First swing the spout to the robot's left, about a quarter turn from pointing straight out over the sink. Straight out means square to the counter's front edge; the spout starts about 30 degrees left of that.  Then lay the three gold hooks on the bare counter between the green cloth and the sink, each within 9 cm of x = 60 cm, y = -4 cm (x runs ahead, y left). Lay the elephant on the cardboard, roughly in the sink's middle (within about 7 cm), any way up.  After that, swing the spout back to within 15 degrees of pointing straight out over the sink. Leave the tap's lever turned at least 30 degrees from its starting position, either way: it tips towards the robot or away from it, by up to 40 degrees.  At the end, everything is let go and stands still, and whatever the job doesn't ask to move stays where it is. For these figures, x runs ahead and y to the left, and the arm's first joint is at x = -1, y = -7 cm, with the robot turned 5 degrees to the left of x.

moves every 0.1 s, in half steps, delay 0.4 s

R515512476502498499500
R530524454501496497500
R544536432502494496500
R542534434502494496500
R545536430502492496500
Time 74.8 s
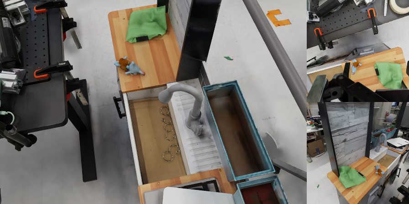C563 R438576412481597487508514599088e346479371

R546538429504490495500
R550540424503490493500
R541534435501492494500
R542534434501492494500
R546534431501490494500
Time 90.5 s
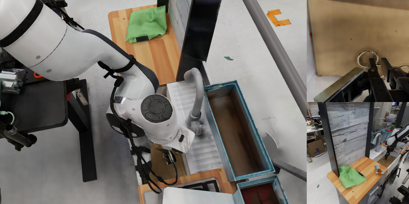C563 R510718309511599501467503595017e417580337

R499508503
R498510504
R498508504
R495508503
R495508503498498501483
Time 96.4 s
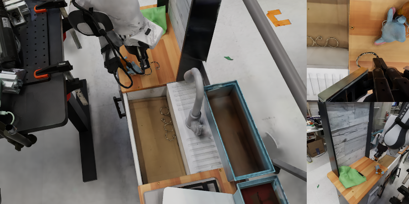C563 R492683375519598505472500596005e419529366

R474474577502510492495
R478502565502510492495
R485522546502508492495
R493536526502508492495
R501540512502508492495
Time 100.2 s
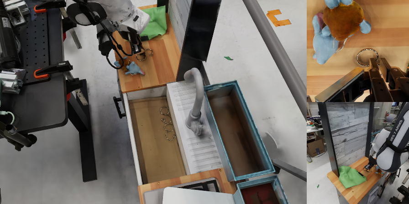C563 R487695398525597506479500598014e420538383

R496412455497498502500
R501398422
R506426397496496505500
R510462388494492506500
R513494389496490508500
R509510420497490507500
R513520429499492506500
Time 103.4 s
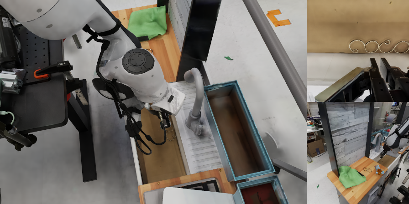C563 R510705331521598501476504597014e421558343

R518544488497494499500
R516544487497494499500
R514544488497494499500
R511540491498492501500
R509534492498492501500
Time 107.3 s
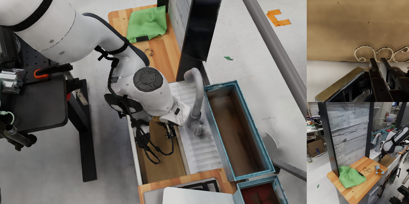C563 R514717330521598502473504596014e420575343

R507500496
R502500496
hold
hold
hold
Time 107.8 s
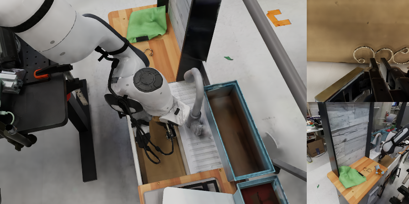C563 R514718330521598502473504596014e420576343

hold
R500508500
R500514500
R500516500
R500518500
R502516499
R503516501
R503514501
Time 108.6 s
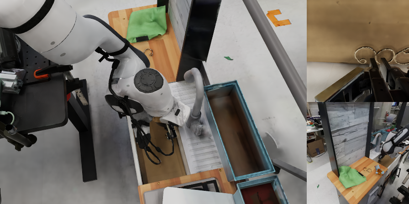C563 R514719329521598501473504596014e420577343

R503512501
R503512501
R501512502
R498512501
R497512502
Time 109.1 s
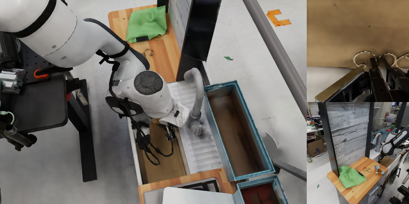C563 R514722330521598501473505596014e419580343

R496512501
R494512502500500500486
R493512500500500500486
R491512501500500500488
R492512503
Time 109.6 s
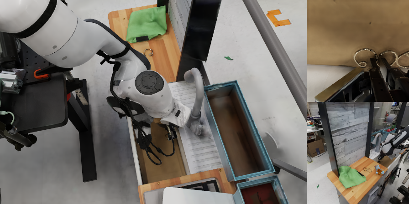C563 R515722330521598501473505596014e419581344

R492512503
R492512503
R492512503
R492512503
R492512503
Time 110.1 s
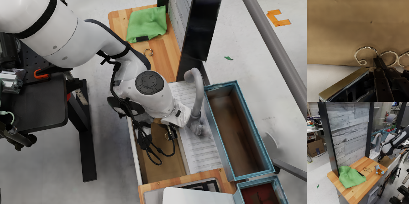C563 R515722329521598501473505596003e419579344

R492512503
R492512503
R492512503
R492512503
R492512503
R492512503
R491512501
R492512503
R492512503
R492512503
R492512503
R492512503
R492512503
R491512501
R485484503
R481456503
R466420520
R451384535502498499497
R440354551502496499497
R445372544
R432362552503496501497
R428366572503494501497
R423366594503492498497
R436390581503492498497
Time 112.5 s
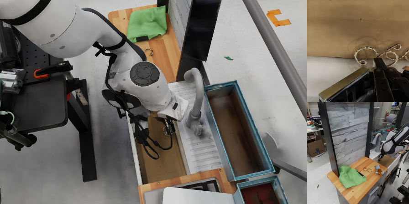C563 R513711334522597502471505596003e421567344

R445406587505492497497
R455422587504490495497
R461430593506490494497
R467438603506488494497
R474444609506488494497
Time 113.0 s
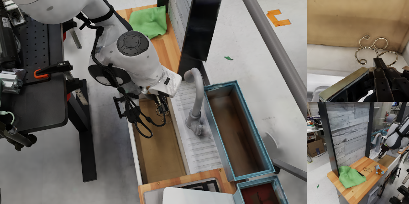C563 R506697346522598504467503594003e422548347

R477446611504488492497
R481452580504492492497
R484464573504492492497
R485472565504492492497
R487476564504492492497
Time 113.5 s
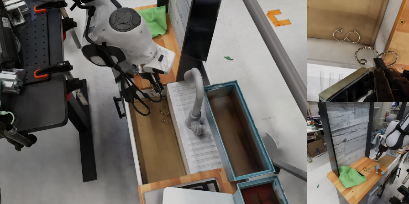C563 R502692363522597508461501592003e422542352

R490480562504492492497
R491482556504494492497
R494490542504496492497
R497496531503498493497
R498498523503498493497
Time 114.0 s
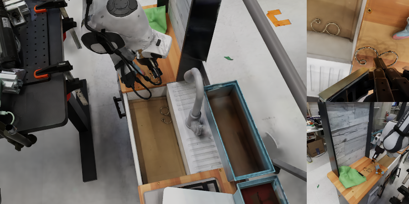C563 R501692373523597510457501590003e422541357

R502500518503498493497
R507500517503500493497
R510500515503500491497
R511498517503498491497
R510496515503498493514
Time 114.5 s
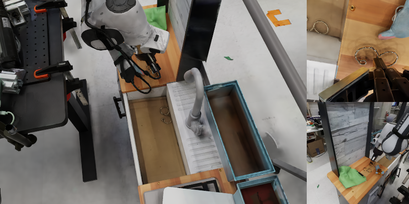C563 R499694379522597512455500589003e423542359

R507494514503498493508
R505494516503500493507
R505492516503500493500
R503492515504500495500
R503492515504500495500
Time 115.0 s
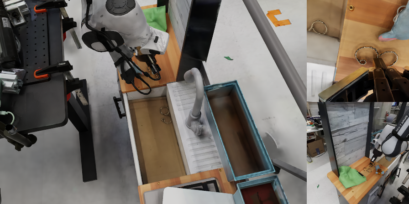C563 R500696379524596512455500589013e423544359

R502492513
R502492511
R501492504
R500492500
R498492497
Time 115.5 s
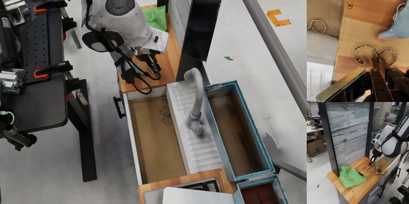C563 R500696380525596512454500589011e423545359

R497494495
R497494495
R495494496
R494494499
R496494501
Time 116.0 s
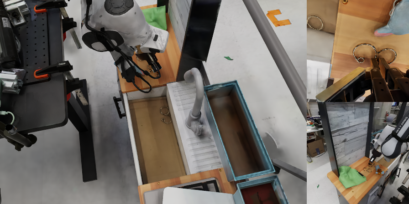C563 R501696381526596513455500589011e423545359

R497494502
R498494501
R499494498
R499496498
hold
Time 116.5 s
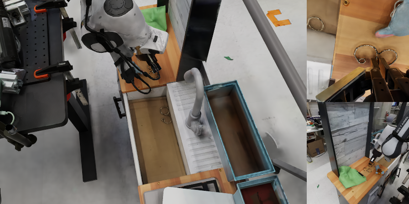C563 R501696381526596514455499589011e423545358

hold
hold
hold
hold
R496470486497502499500
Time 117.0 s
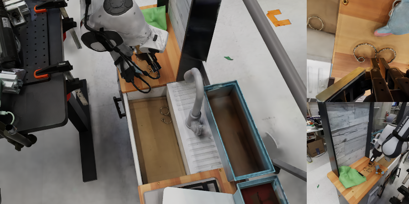C563 R501695381526596514455499589011e423544358

R491438475497506499500
R491438446497512499500
R493448421498518501500
R493468402498522501500
R492486419499518503500
R496502421499520503506
R500512423499520503506
R505518417499520503505
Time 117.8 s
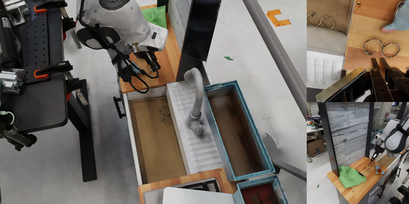C563 R501687374527596511458501591011e421538356

R507518431499518503500
R516536434499518503500
R526554437501520502500
R537572437501522502500
R536568452501518502500
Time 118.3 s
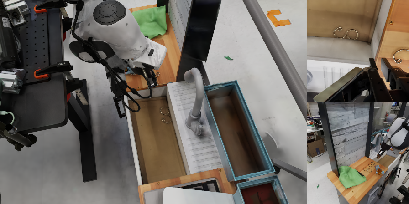C563 R499687356528596507468502595017e420537349

R542584470501514502500
R549596487501512502500
R554604498501512502500
R552596502500510500500
R545592503500510500500
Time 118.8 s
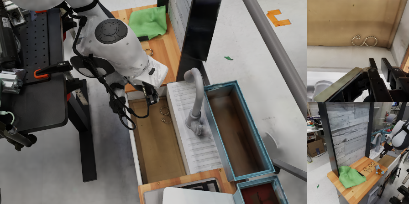C563 R501692347528596504475503597017e420541346

R538582503500508500500
R534572501498506501500
R531564499498506501500
R526556500498506501500
R524550501498506501500
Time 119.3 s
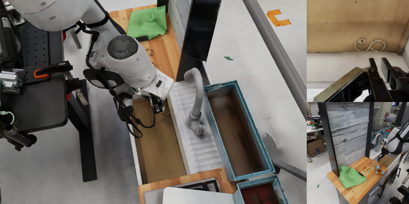C563 R506705346528596504479502598017e422555346

R520546501498506501500
R518544502
R517544501
R516542502
R514536500
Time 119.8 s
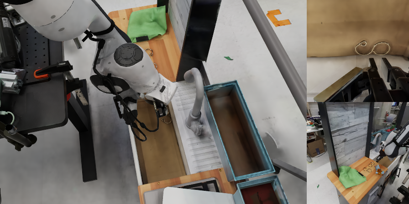C563 R509711346528596504479502598017e423563347

R512530499
R510526501
R507524500
R507522500
R508520502
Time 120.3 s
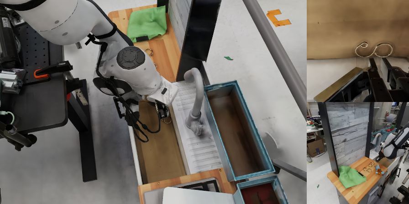C563 R510714346528596503479503598017e423567348

R510512501
R509506499
R507500496
R504496495
R499496496
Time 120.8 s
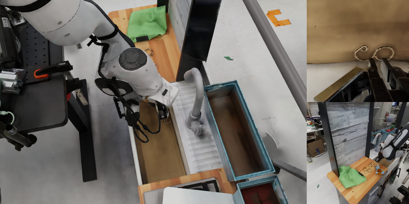C563 R510717347527596503481503598017e423569349

R497496499
R496498501
R496498501
R496498501
R496498501
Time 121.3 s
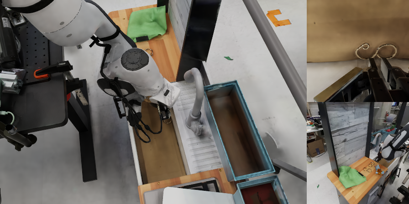C563 R511718346528596502482503598017e423571350

R496498501
R496498501
R496498501
R496504501501498502500
R496510501503496501500
R496512501503494501500
R498510501502494499500
R502508503502492499500
R503506505502492499500
R506504506502492499500
R506504506501494497500
R507504503
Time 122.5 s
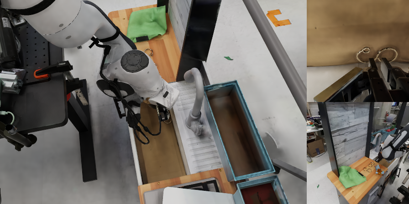C563 R510719345526596502482503598017e422571349

R506504501
R507502500
R506502498
R506500498
hold
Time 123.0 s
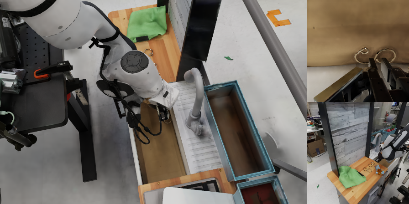C563 R510719346526596504479502598017e422572348

hold
hold
hold
hold
R501508502
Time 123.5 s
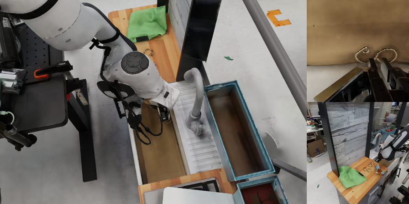C563 R511719346527596504479502598017e422573348

R502514503
R502514503
R504516502
R503514501
R503514501
R501514502
R497514502
R492514503
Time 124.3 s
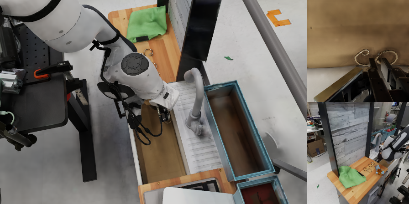C563 R511721346527596504479502598017e422575348

R492512503
R489512502
R489512502
R489512502
R489512502500498500483
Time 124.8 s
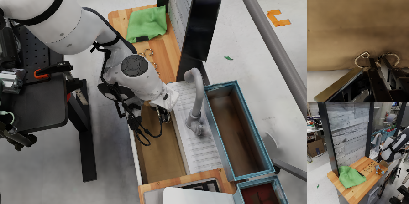C563 R511723346528596504480502598017e421576348

R489512502499498503483
R488512501499500503486
R487512499499500503494
R487512499499500503495
R487512499499500503495
R487512499
R487512499
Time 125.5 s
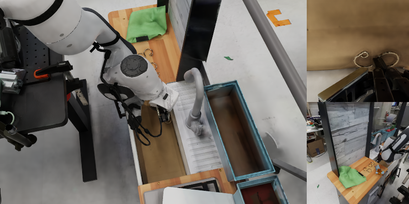C563 R511723346528596504479502598005e421576348

R488512501
R488512501
R487512499
R488512501
R488512501
R488512501
R488512501
R488512501
R488512501
R488512501
R488512501
R488512501
R488512501
R488512501
R488512501
R483480499
R477450498
R466406496
R457366493501500502496
R448332498
R450358500
R438352512503500508496
R439368552505500504496
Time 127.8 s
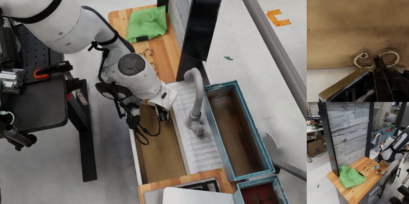C563 R510719347530595504479502598004e422572348

R442374586507502503496
R450400605507504503496
R457424610504504502496
R467444606502506503496
R474460570501506502496
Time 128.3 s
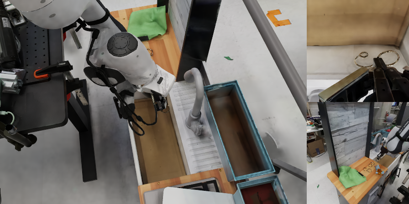C563 R507697351531595506477501597004e422550348

R481466563499508503496
R488466558498508501496
R492466568500510500496
R493466550500510500496
R504476550498508501496
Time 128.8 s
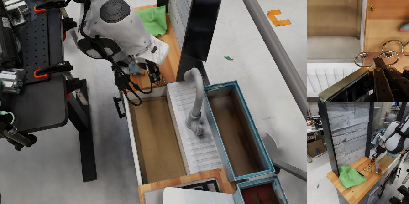C563 R503691371530595510475497597003e422542356

R512484540497508499496
R522490536497508499496
R528494534497508499496
R526500528498508501496
R523510516498510501496
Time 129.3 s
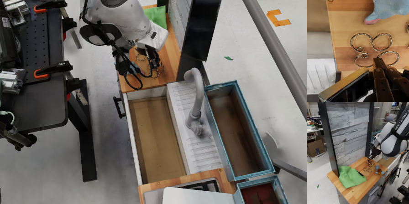C563 R504690383531594512475496597003e423542363

R519516507499510503496
R517516501498508504496
R518516498498508504496
R516514499498508504496
R514512500498508504496
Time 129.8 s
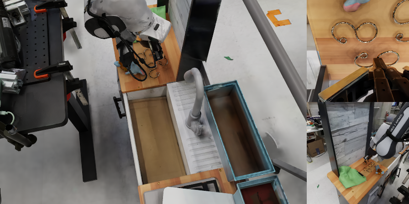C563 R507691390533594512475496597003e423544368

R513510501498508504496
R510506501498508504514
R509500499498508504508
R505500497496508505507
R504498495496506505500
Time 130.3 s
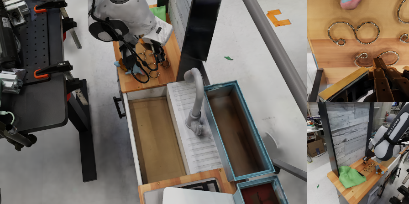C563 R509695391533594512476496597003e424548368

R504494495496506505500
R503492498498506504500
R502492499
R499494498
R495494496
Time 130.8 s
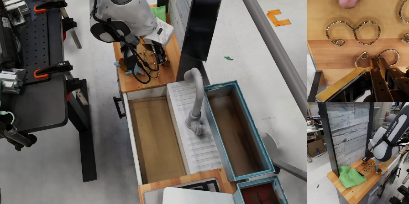C563 R510696391533594511477496597011e424549370

R495494496
R495494496
R494494499
R494496499
R493496500
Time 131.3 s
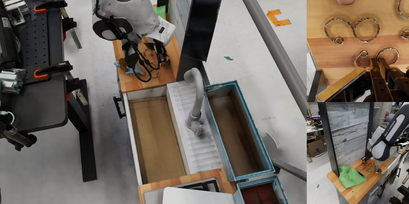C563 R510695391532594510479497598011e424549371

R493498500
R493498500
R496498501
hold
hold
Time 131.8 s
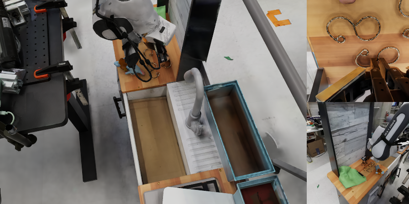C563 R510695390532594510479497598011e424549371

hold
hold
hold
R497474499500504500500
R493446497501508502500
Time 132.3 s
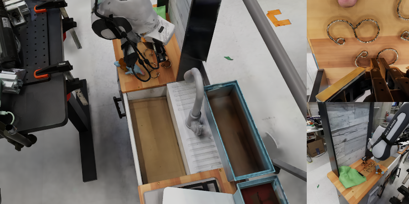C563 R509694390531594510479497598011e423546372

R488420496502522506500
R482402495502536511500
R463408491501546516500
R446422490502550518500
R422448487502550518500
R404468482502552518500
R395488476504550517540
R394496474505550516540
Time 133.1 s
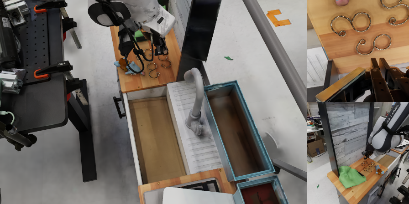C563 R508680389528596506500494600011e420535374

R417498480504538509540
R425496480503536508540
R434494484503534505540
R441494486504532502534
R462492494503522501525
